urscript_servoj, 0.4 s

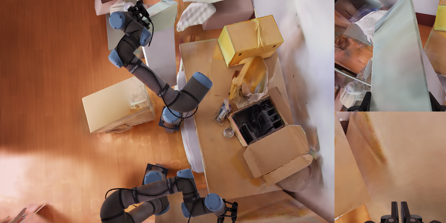R joints -60 -62 -113 -80 62 22, 431 -271 1174, 45 -29 -84, 0 -95 33, 7. L joints 68 -83 -73 -109 53 109, -280 655 1349, 18 60 -78, 76 -59 -28, 70. Camera 36 -20 2498, -5 17 -98, 97 26 0
servoj([-1.0400, -1.0806, -1.9746, -1.4009, 1.0906, 0.3907]) # right
rq_move(233) # right
servoj([1.1896, -1.4404, -1.2781, -1.8993, 0.9205, 1.9046]) # left
rq_move(52) # left

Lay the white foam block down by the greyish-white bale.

servoj([-0.8664, -1.2441, -2.0377, -1.4752, 0.7608, 0.5523]) # right
rq_move(255) # right
servoj([1.1661, -1.7367, -1.0325, -1.9471, 1.0254, 1.6581]) # left
rq_move(168) # left
